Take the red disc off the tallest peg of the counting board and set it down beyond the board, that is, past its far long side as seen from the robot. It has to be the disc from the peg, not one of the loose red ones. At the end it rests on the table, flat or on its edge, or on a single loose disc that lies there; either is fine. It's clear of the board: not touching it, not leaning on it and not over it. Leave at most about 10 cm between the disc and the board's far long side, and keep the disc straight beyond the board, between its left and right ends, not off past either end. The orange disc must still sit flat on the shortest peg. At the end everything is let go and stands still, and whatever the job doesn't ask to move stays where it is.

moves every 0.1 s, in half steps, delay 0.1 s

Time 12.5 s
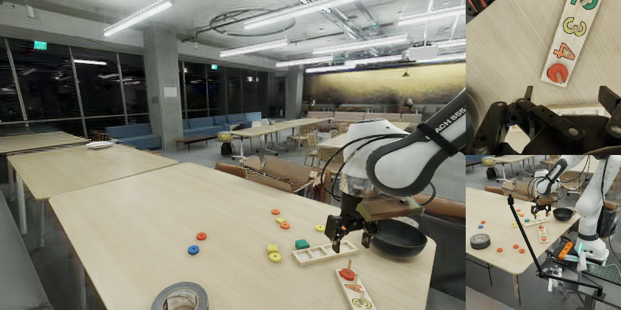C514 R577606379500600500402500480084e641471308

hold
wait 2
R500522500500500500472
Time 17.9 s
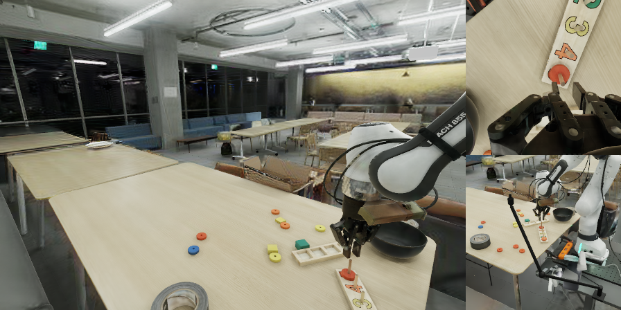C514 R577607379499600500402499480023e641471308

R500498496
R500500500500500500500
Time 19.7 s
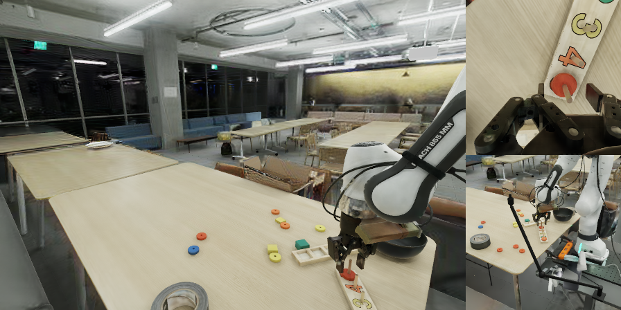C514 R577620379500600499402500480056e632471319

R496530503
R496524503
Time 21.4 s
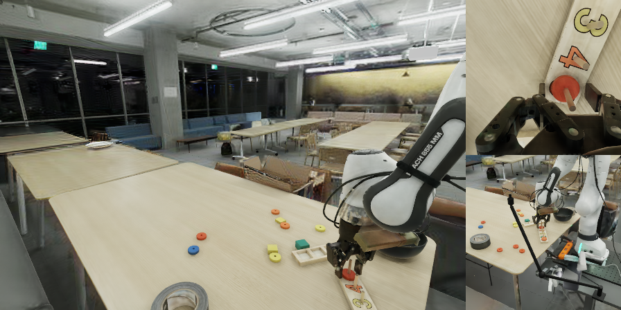C514 R577624379500600500402500480049e628472322

R500498500500500500480
R498498499500500500488
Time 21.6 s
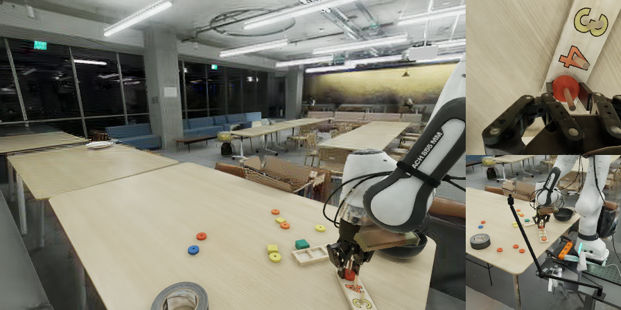C514 R577624379500600500402500480036e629472322

R498498499500500500488
R498498499500500500488
R498498499
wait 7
R501492498
R501486498
R502472496
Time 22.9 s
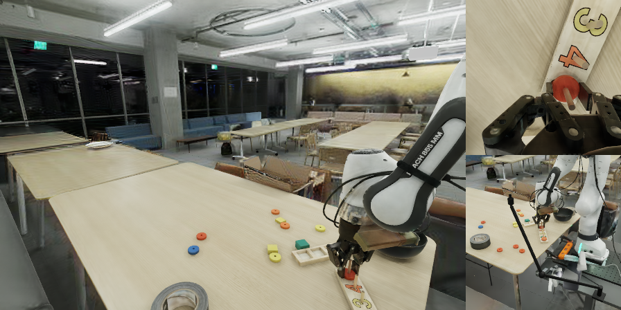C514 R577624379499600500402499480036e629472322

R504460493
R507448492
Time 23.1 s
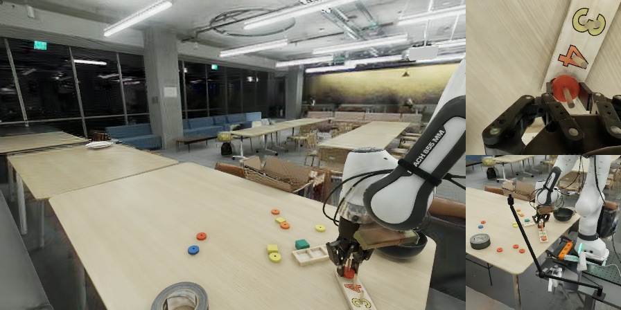C514 R577622380499600501402499480036e630472320

R507440492
R507436492
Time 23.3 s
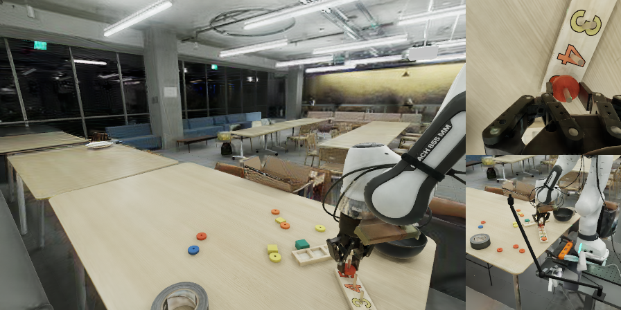C514 R577619380499600501402499480036e632471318

R504436493
R504442493
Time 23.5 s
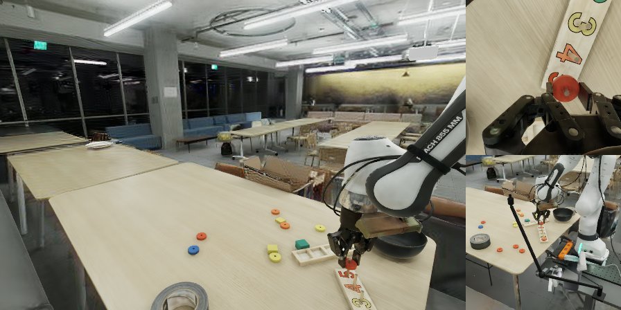C514 R577614379499600501402499480036e637471313

R503448495
R503464495
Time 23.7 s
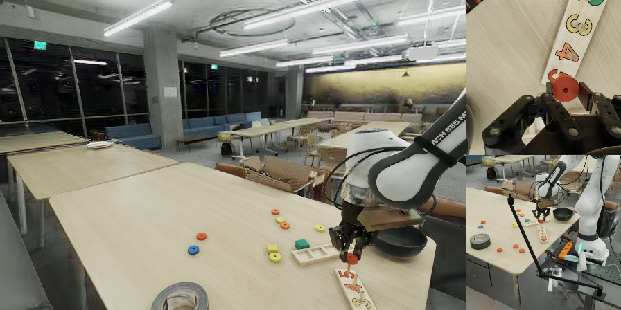C514 R577610379499600501402499480036e640471310

R500480496
R500492496
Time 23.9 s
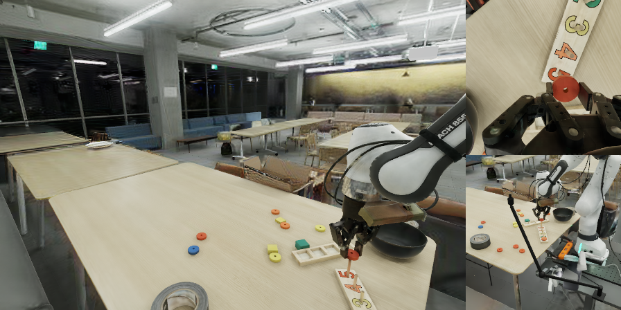C514 R577607379498600501402499480036e641471308

R500498496
R500500496
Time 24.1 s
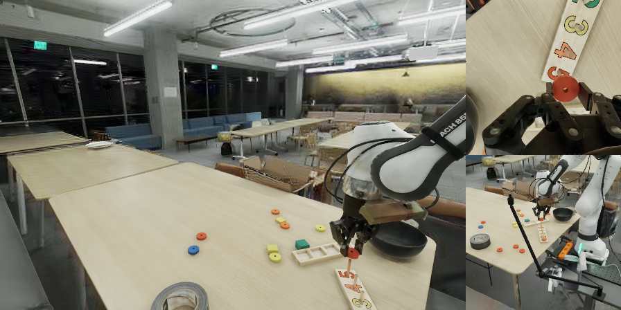C514 R577607379498600502402499480036e642471307

R500500496
hold
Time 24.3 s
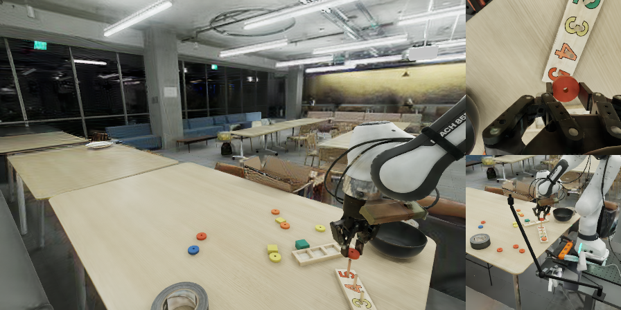C514 R578607379499600501402499480036e642471307

hold
hold
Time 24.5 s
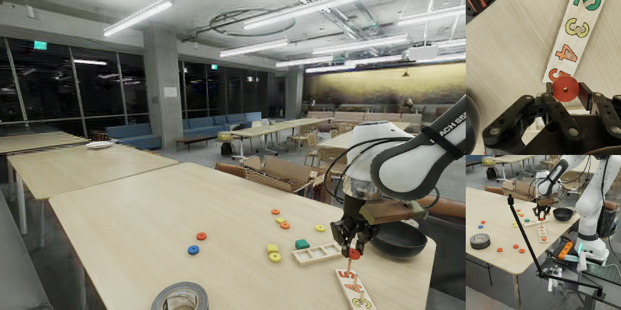C514 R578607379500600500402500480036e642471307

hold
hold
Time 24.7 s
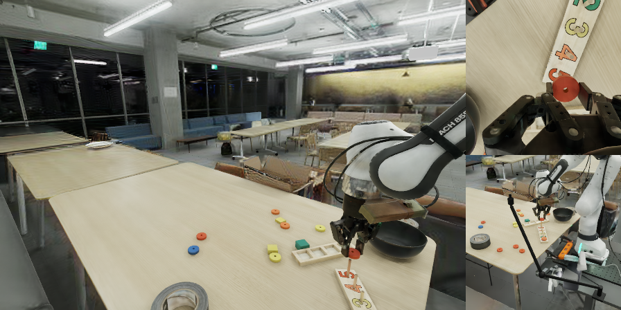C514 R577607379500600500402500480036e642471307

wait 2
R480504496
R459504491
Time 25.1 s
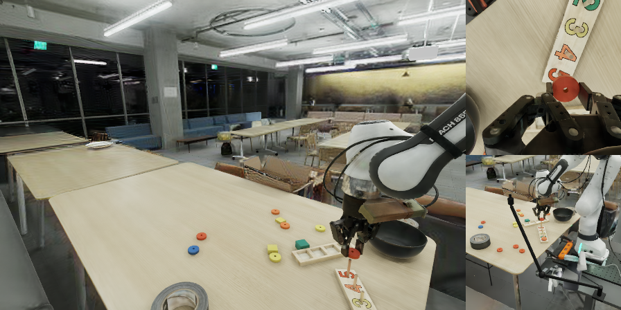C514 R577607379500600500402500479036e641471308

R433508486
R414512482
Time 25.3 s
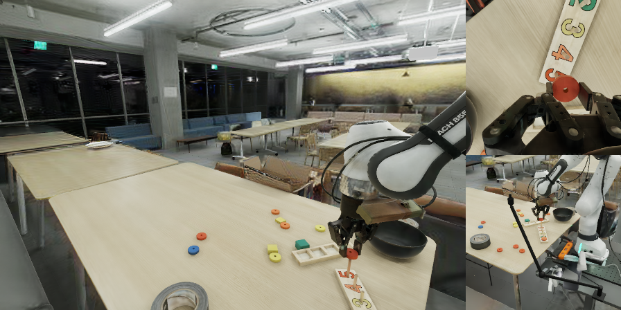C514 R574607378500600500402500479036e640471309

R422514484
R424536488
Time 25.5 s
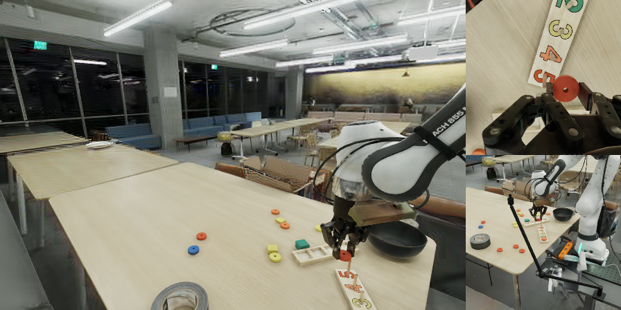C514 R567607375501600500402501479036e637471310

R431554492
R442558498
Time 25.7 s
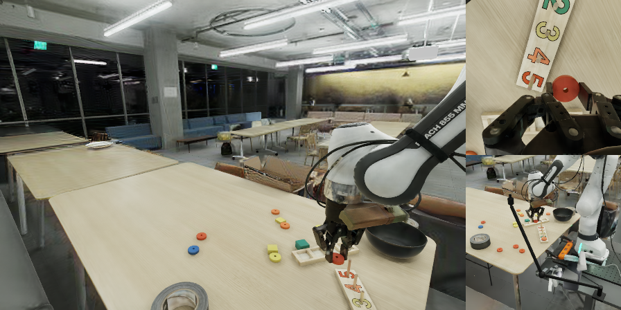C514 R563609374501600500402501479036e634471314

R456566501
R468564505
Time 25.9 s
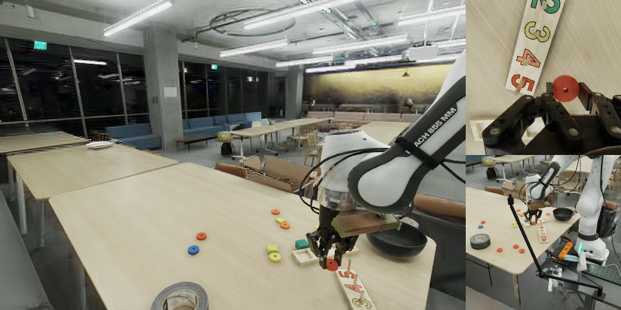C514 R560612373501600500402501479036e630471316

R477558508
R482546508
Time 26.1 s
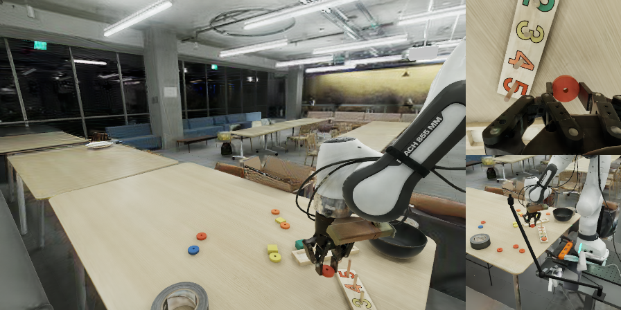C514 R558618373501600499402501479036e625472321

R486538508
R489532508
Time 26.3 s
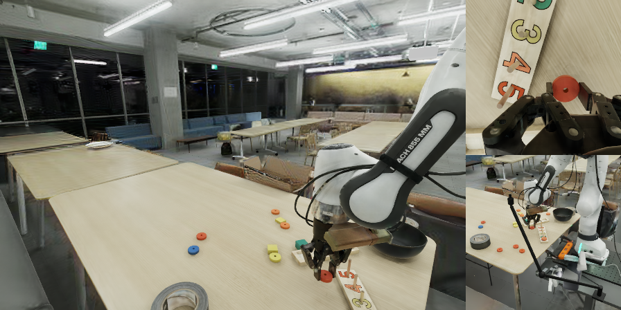C514 R558621373501600498402501480036e623473323

R492528510
R493524508
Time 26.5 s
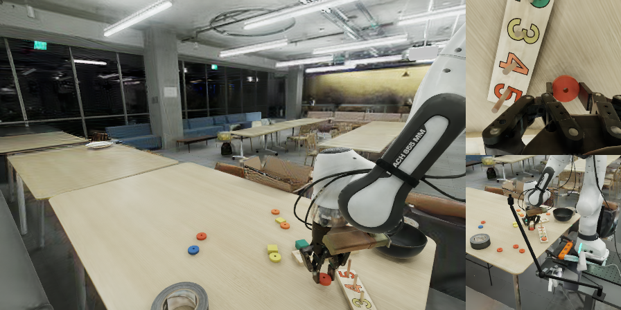C514 R557622373501600498402501480036e622473324

R493522508
R495520509
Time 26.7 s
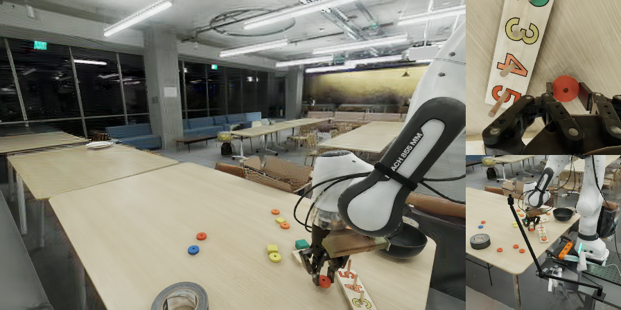C514 R557624373501600498402501480036e620474326

R495522509
R495518509
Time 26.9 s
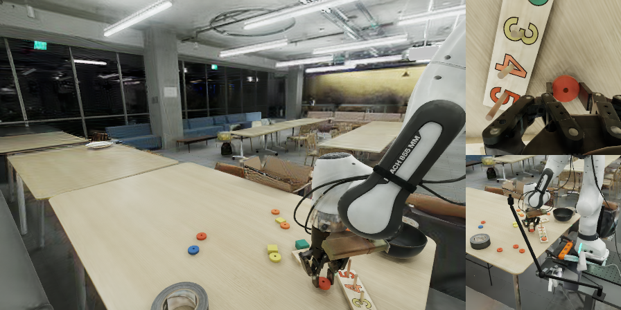C514 R557626373501600498402501480036e619474327

R494512511
R496506511
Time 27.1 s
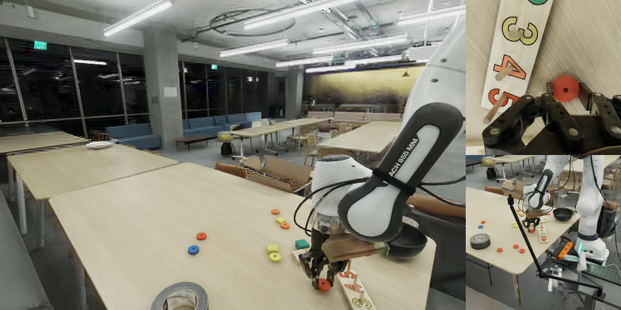C514 R557627373501600498402501480036e618475328

R496502511
R497502510
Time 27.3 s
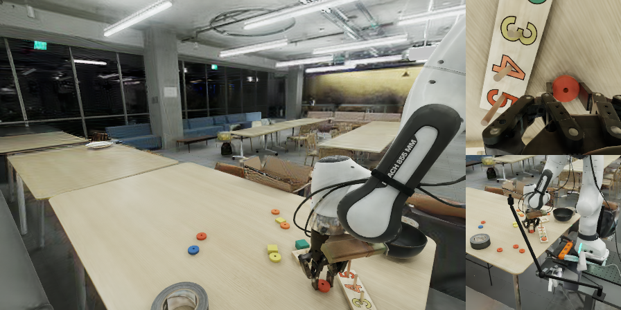C514 R557627373501600498402501480036e618475328

R497502510
R501502507
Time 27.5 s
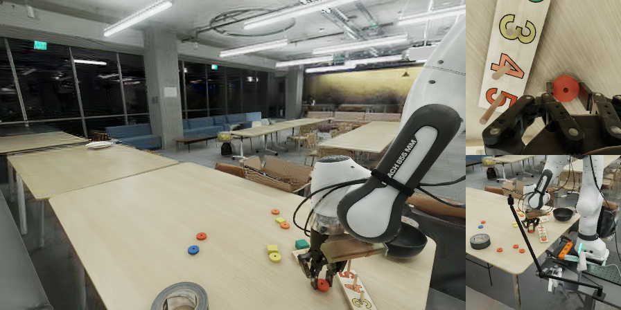C514 R556627373500600499402500480036e618475328

R504502505
R505502503
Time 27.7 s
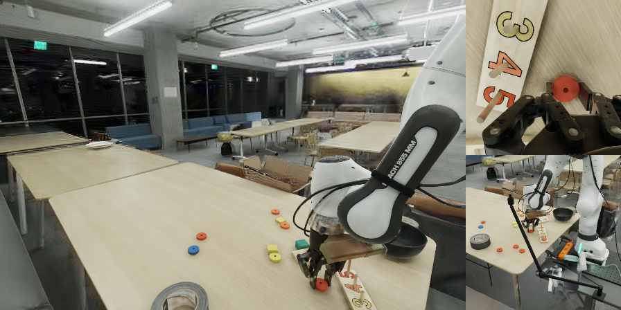C514 R556627374500600499402500480036e618475328

R508502502
R506500501
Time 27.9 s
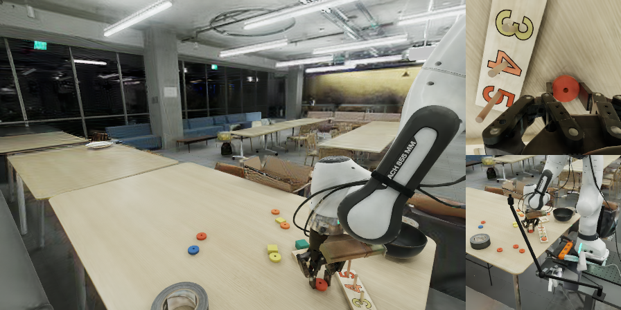C514 R556627374500600500402500480036e618475328

R507500499
R505500498
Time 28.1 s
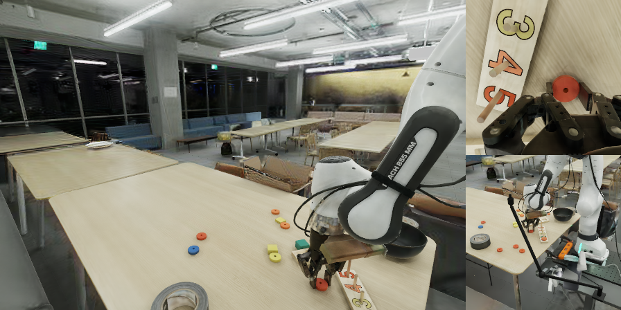C514 R556627374500600500402500480036e618475328

hold
hold
R503498499500500500516
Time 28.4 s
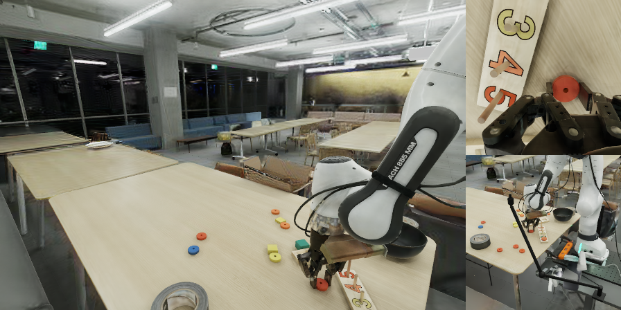C514 R556627374500600500402500480036e618475328

R503498499500500500516
R503498499500500500516
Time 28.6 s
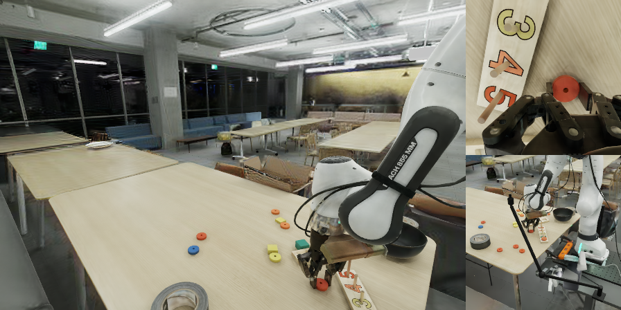C514 R556627374500600500402500480044e618475328

R501498498500500500508
R497496501
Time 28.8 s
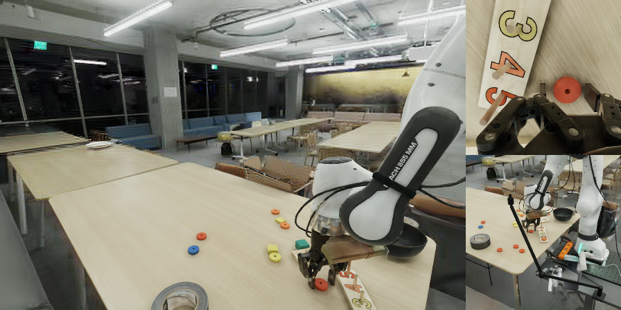C514 R557628374500600500402500480052e618475328

R497496501
R497496501
R497496501
R497496501
hold
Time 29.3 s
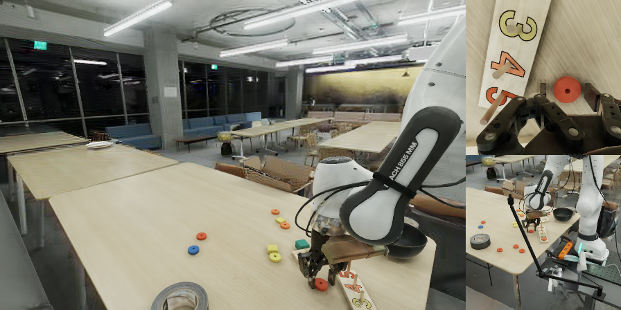C514 R557627374500600500402500480052e618475328

hold
R498480499
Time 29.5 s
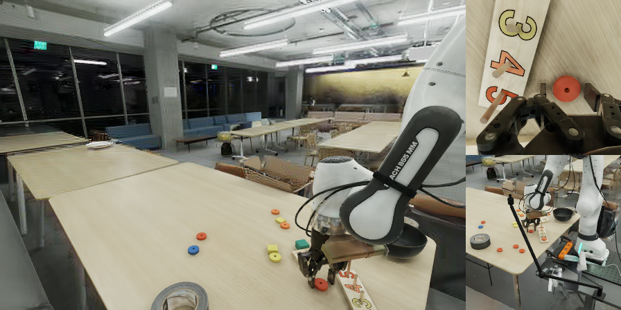C514 R557627374499600500402499480052e618475328

R499460497
R501422498
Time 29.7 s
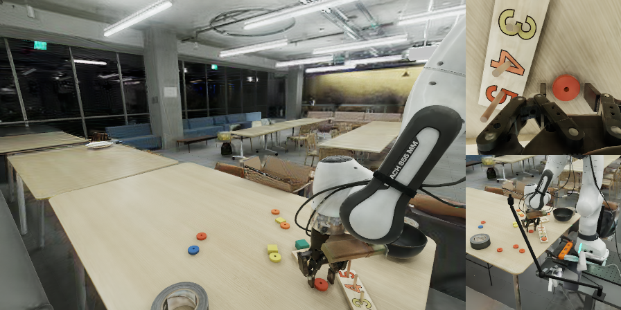C514 R556626375499600501402499480052e619474327

R503390495
R502376492496498498532
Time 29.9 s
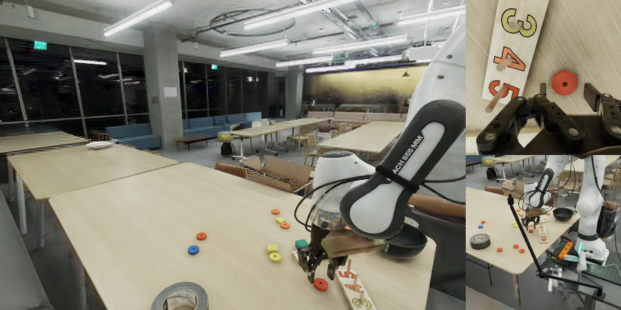C514 R557620375500600501402500480052e623473323

R499374490496498498532
R498410487496498500530
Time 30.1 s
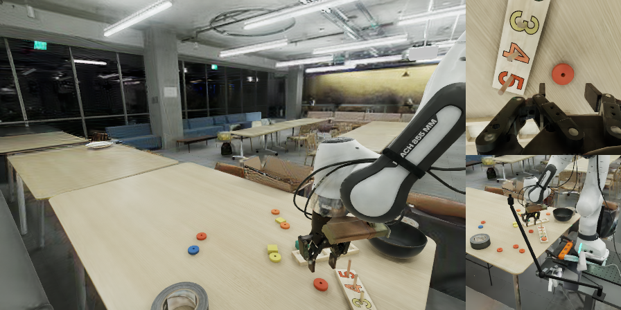C514 R557611376500600502402500480063e629472318

R497448485496498500521
R495480484494498499512
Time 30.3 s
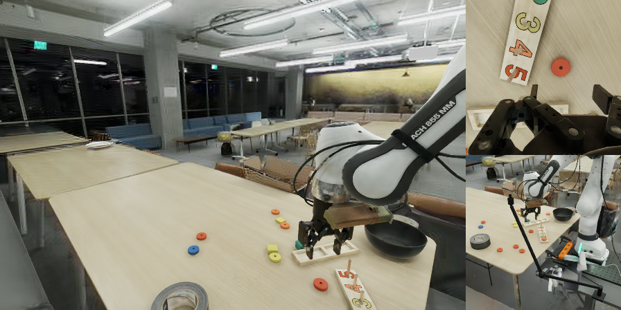C514 R557605376499600503402500481081e633471314

R496500482494498499500
R493506483492498498500
